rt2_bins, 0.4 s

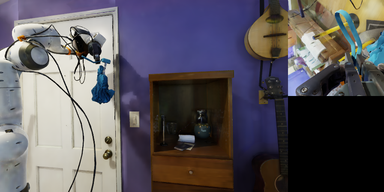R 353 -93 93, -37 -65 -66, 52 45 -73, 13. Camera -155 -722 -97, 84 55 -1, 55 -84 -2

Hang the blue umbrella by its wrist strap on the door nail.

0 126 135 117 133 125 117 255
